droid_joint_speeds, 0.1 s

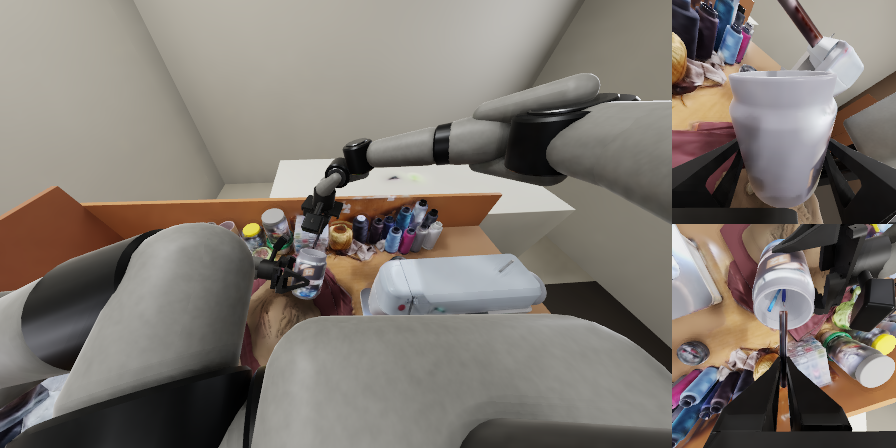R joints -81 11 -84 -78 -2 -19 -64, 442 105 241, -12 14 -98, 25 96 11, 7. L joints -9 76 -41 -107 58 2 -68, 345 147 144, -7 -97 -22, -78 -8 62, 86. Torso joints 659. Base. Camera 63 62 653, 70 -1 -72, -1 -100 0

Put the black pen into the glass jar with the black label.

[0.00, 0.00, -0.01, -0.01, 0.03, 0.01, 0.00, 1.00, 0.00, 0.00, 0.00, 0.00, 0.00, 0.00, 0.00, 0.49, 0.000, 0.000, 0.000, 0.00]
